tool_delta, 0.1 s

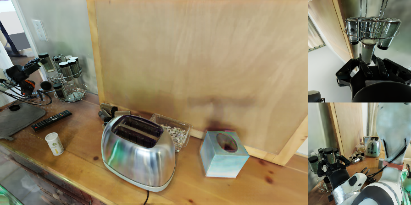R -538 283 745, 82 -42 40, -43 1 90, 42. Camera 536, 3 57 82, 100 -5 0

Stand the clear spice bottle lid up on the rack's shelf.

R510499497500500500461
